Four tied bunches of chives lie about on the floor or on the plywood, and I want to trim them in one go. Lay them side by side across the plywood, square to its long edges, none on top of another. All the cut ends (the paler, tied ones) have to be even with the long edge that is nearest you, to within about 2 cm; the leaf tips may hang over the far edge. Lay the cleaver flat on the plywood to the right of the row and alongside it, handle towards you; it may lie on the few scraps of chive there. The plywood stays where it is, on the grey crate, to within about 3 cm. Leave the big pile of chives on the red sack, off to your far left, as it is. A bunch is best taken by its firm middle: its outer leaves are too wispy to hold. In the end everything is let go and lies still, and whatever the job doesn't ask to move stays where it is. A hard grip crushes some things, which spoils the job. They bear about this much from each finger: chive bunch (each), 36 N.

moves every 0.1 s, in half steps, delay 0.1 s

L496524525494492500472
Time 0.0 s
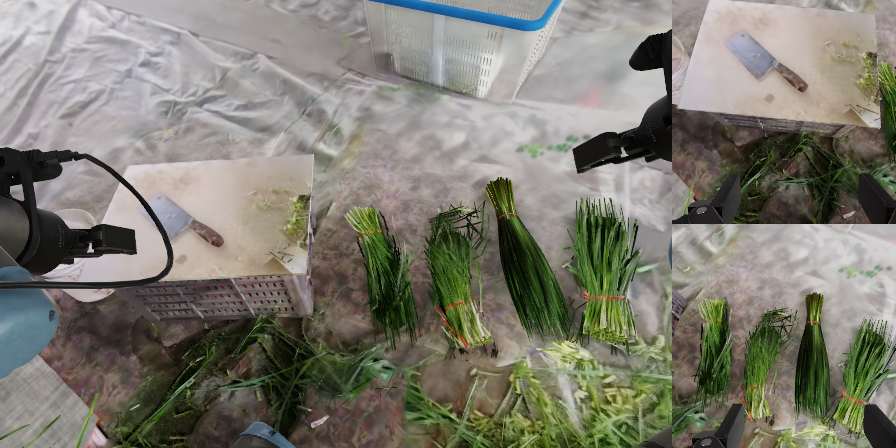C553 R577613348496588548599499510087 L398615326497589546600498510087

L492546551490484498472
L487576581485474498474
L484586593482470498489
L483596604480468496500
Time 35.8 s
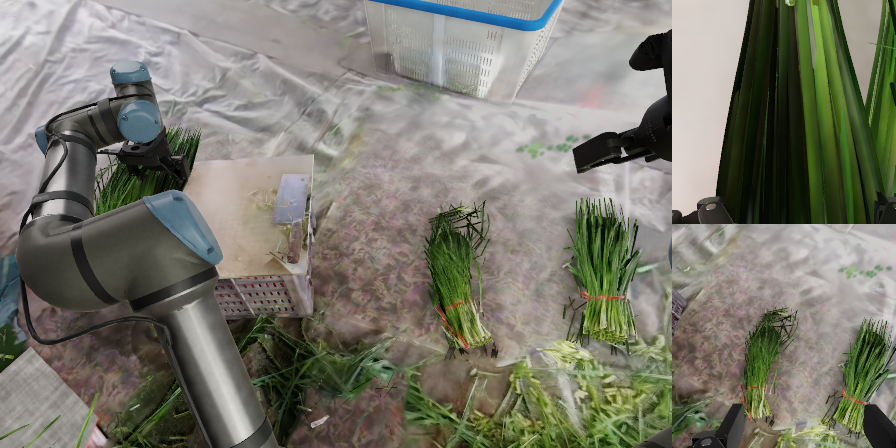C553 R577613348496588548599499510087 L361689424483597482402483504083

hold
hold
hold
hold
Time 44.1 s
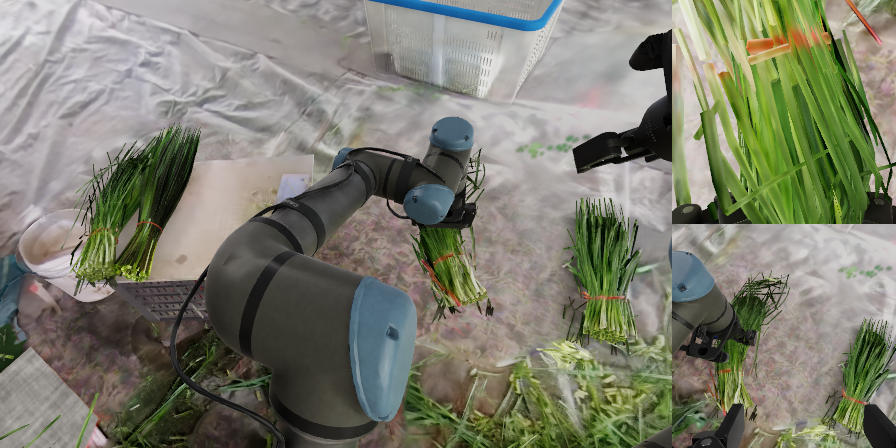C553 R577613348496588548599499510087 L531704389500600500401500512065

L416392538
L414392539
L409398536500498500490
L403402536
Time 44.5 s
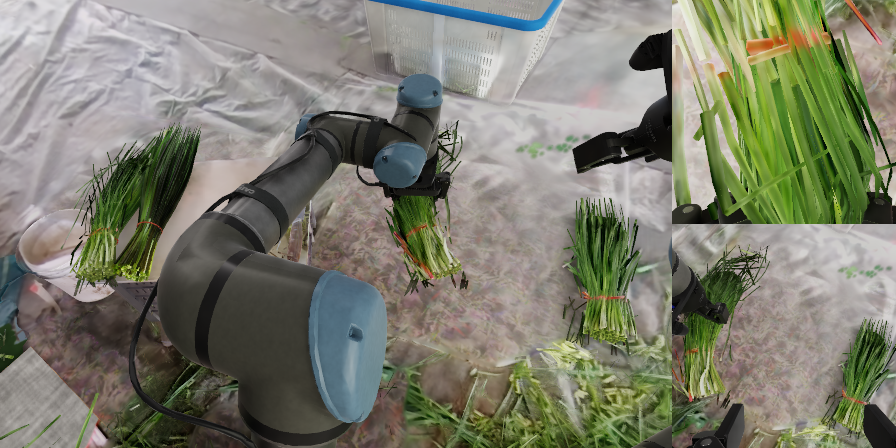C553 R577613348496588548599499510087 L516685396500600500401500512065

L393414531
L388420531
L378436526500498500490
L373444523
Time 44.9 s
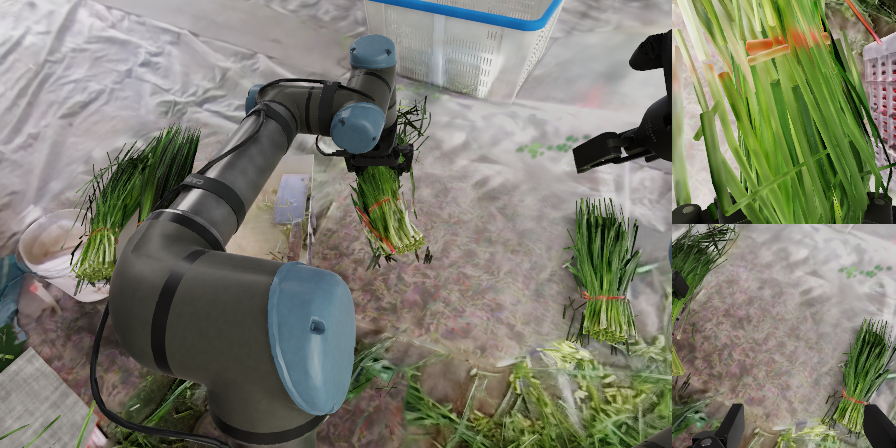C553 R577613348496588548599499510087 L496670401500600500401500511065

L366462518500496500490
L363476512
L362492508
L361500504
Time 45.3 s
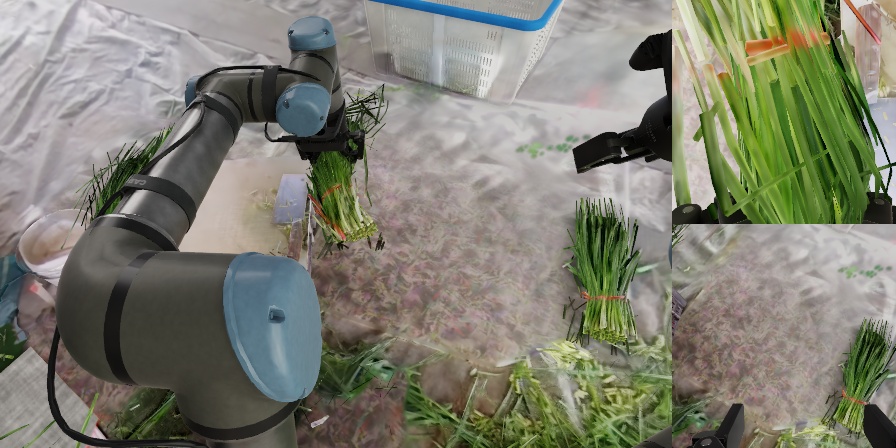C553 R577613348496588548599499510087 L472663404500600500400500509065

L360506502500498500490
L358508504
L361510504
L361510504501498499490
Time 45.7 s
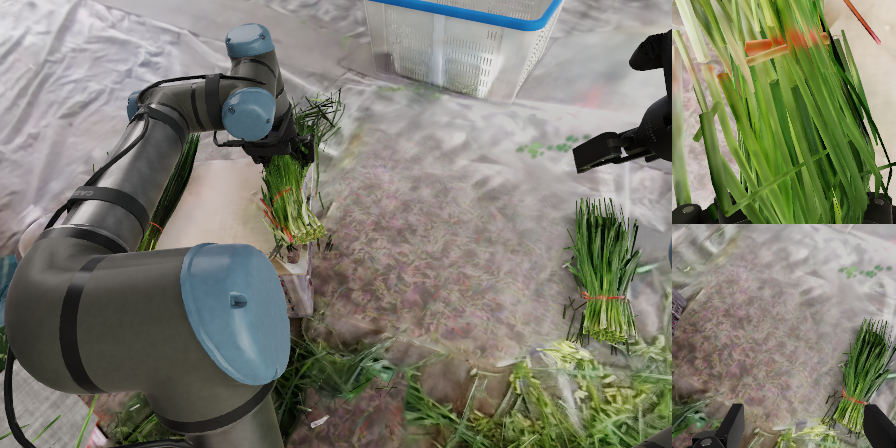C553 R577613348496588548599499510087 L447664405500600500400500508065

L360510502
L360510502
L360510502500498500490
L360510502
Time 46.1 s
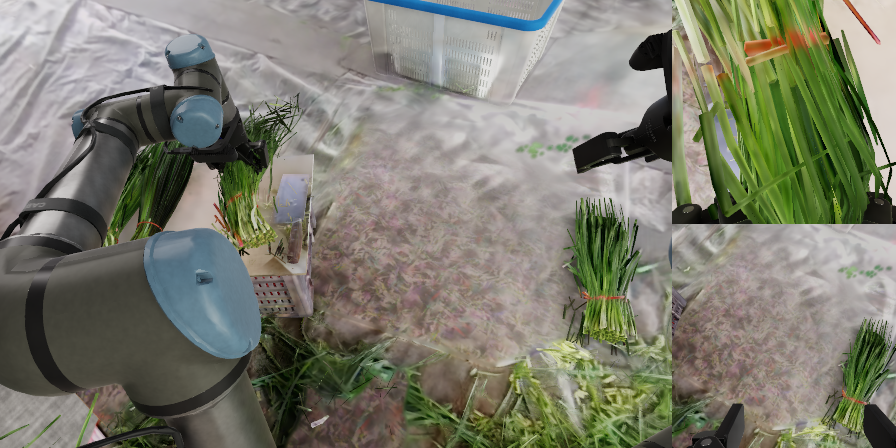C553 R577613348496588548599499510087 L421665405500600501400500507065

L360514502
L361514504500498500490
L377512503
L391510504
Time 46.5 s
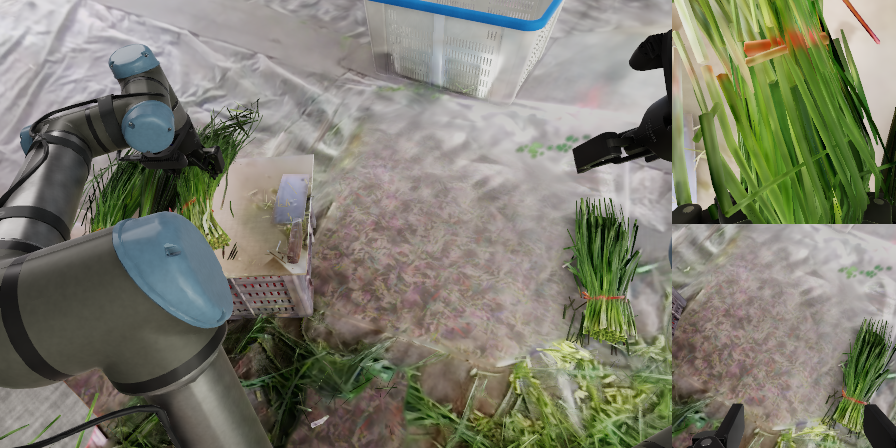C553 R577613348496588548599499510087 L396667406500600501400500506065

L438506502
L473506503
hold
hold
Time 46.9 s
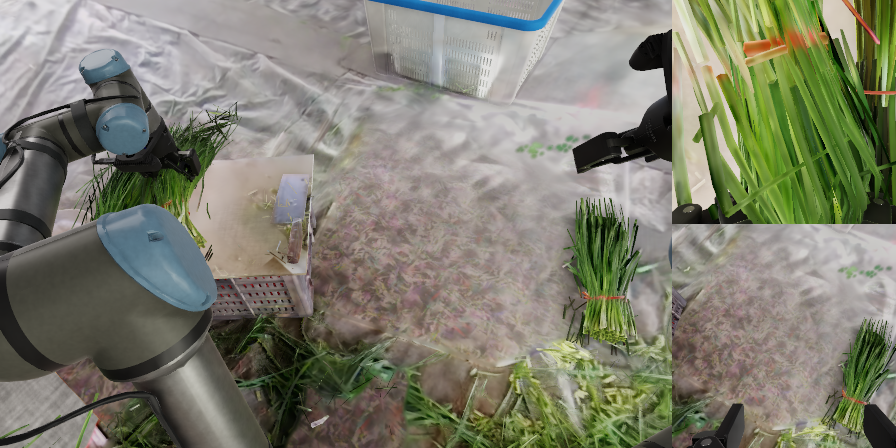C553 R577613348496588548599499510087 L385668406500600501400500505065

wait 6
L500524500
L500548500
L500574497
L500580497
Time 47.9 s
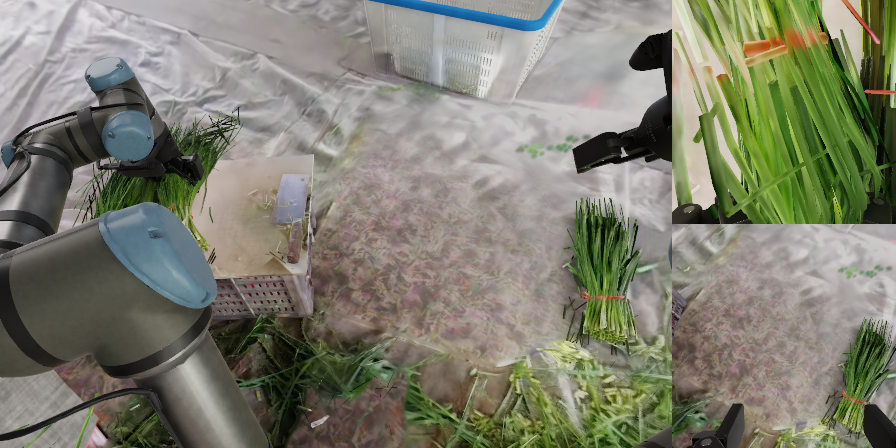C553 R577613348496588548599499510087 L385673406500600501400500505065

L501568499
L500550500
L500538500
L499538499
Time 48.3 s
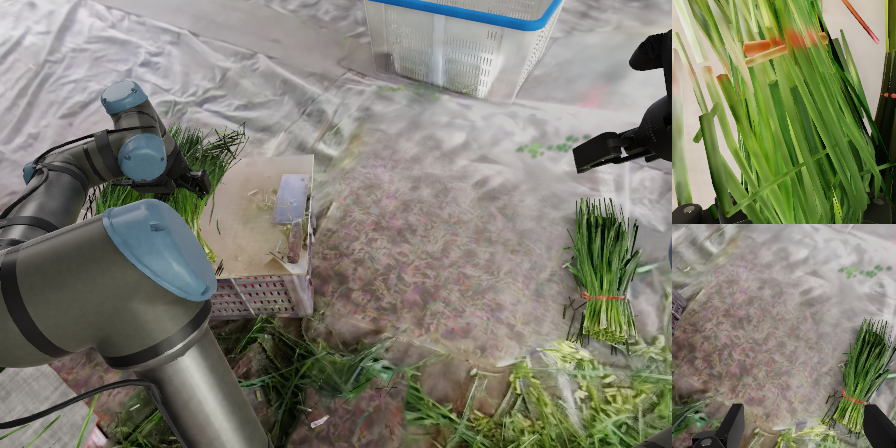C553 R577613348496588548599499510087 L386684406500600501400500505065

L499526499
L499512499
hold
hold
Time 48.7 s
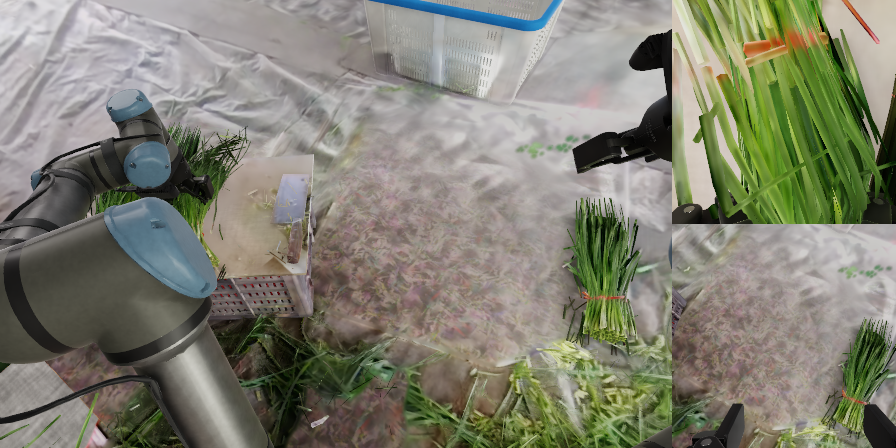C553 R577613348496588548599499510087 L386688406500600501400500505065

L499502499500498500523
L500500500500498500523
L500500500500498500523
L500498500500500500516
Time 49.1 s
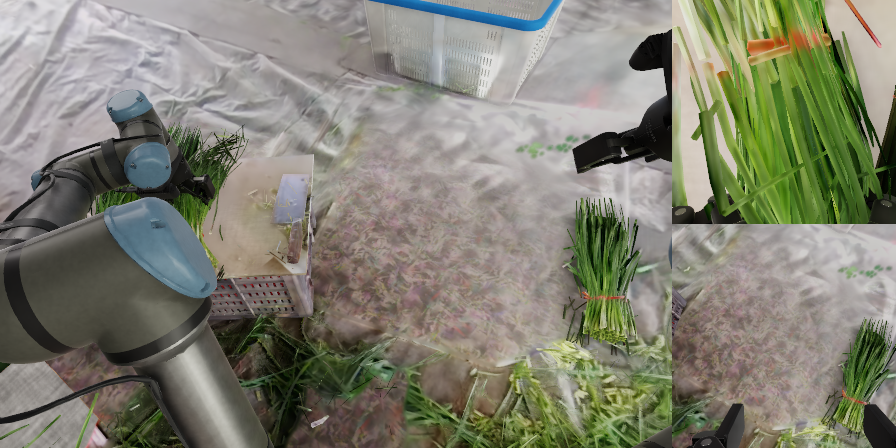C553 R577613348496588548599499510087 L386688406500600501400500505071

hold
hold
hold
R517534507497504500500 L500468500
R532568512494508500500 L500438500
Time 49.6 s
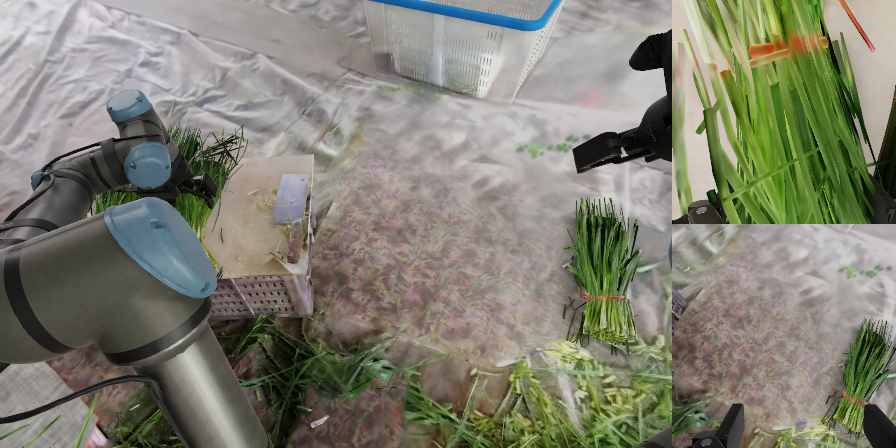C553 R577613348496588548600499510087 L386688406500600500400500505087

R551608518489512499500 L496392498
R556618520489512499500 L492370497
R561626520487512501500 L465360485
R558624520487512501500 L442370474
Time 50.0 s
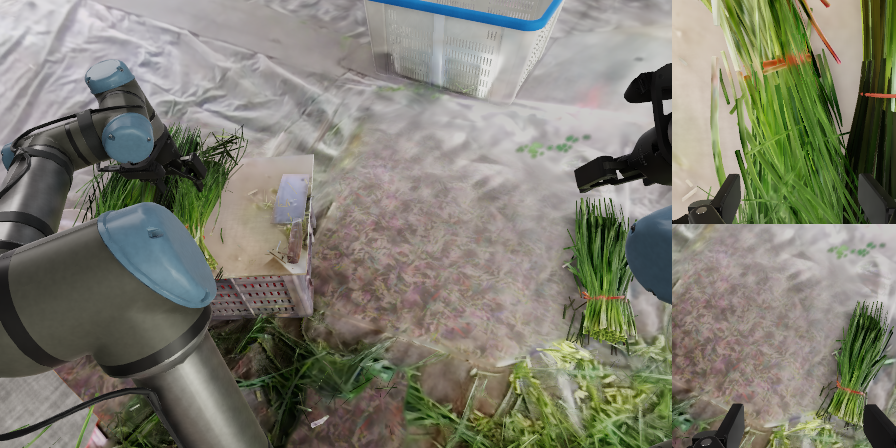C553 R586631351500590543600499503087 L385670406501600500400500505087

R558624520487514501500 L410392460
R558626520487514501500 L396410453
R560626519487514501500 L385422447
R560626519487512501500 L385422447
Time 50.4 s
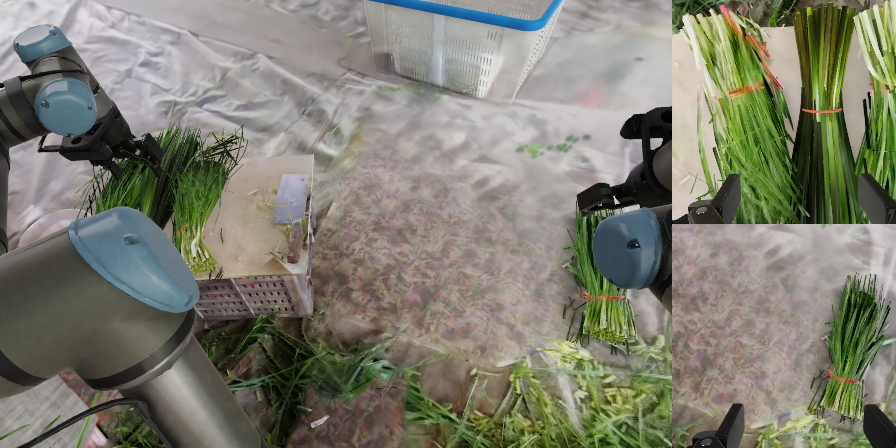C553 R597654355503594535600499495087 L369651398500600500400500505087

R558624520487512501500 L385422447
R558624520489514502500 L385424447
R558626520489514502500 L385424447
R560626519489514502500 L384426448499500501500
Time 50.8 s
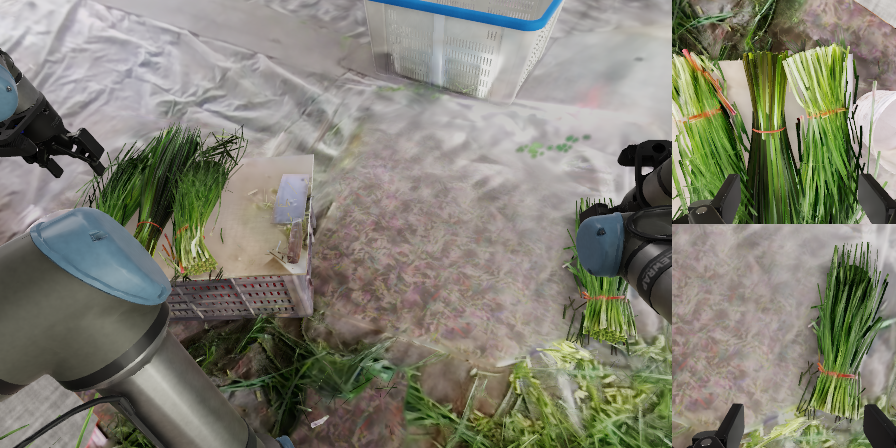C553 R606673358504596529599499488087 L350638390500600501400500505087

R560626519487512504500 L398438455
R560624519487514504500 L410448460
R558624520487514504500 L452472476
R558622523489514502500 L478488490
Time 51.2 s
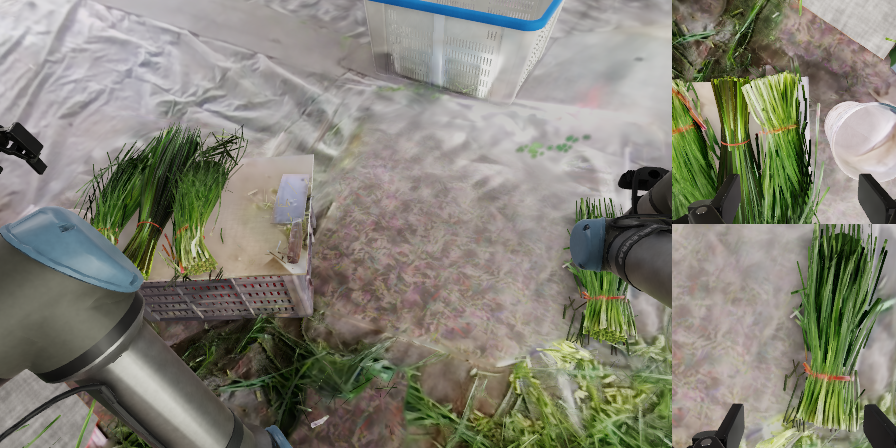C553 R618699362505598520598500478087 L330625381500600500400500504087

R558624523489512502500
R560622522490512504500
R554612519490512504500
R549602518490512504500
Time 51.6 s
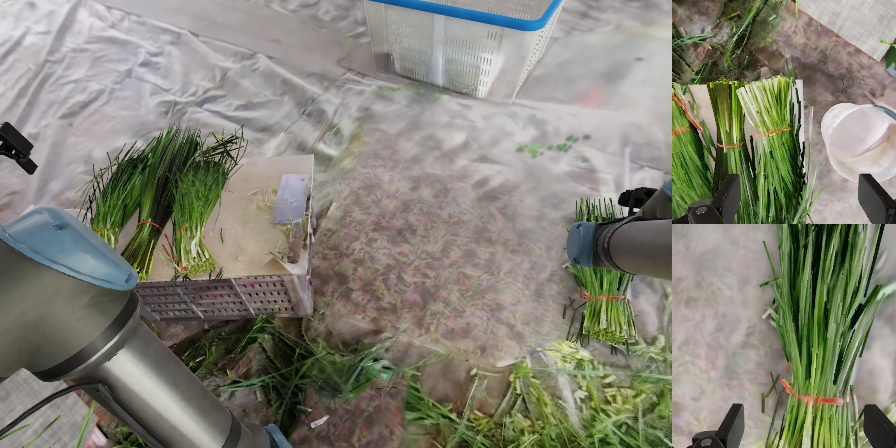C553 R627718366504599513596500471087 L328625380500600500400500504087

R528560510494508503500
R512526505
hold
hold
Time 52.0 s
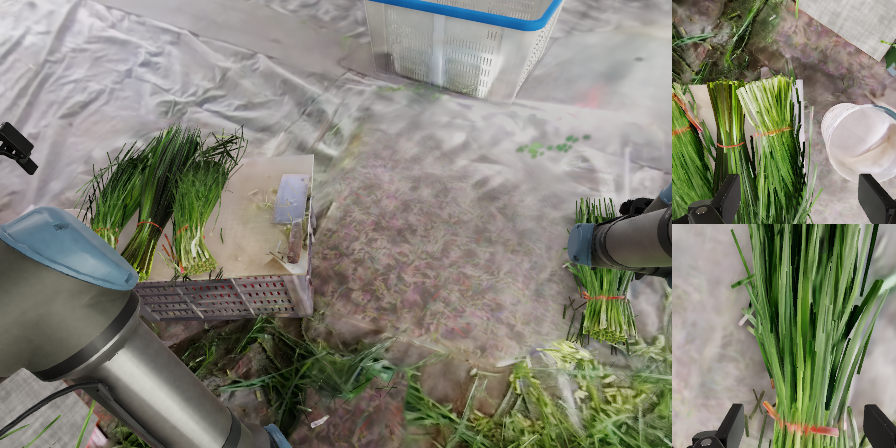C553 R634731368503600509594500466087 L328625380500600500400500505087

hold
R511518515
R520538528
R528558540
R528562540
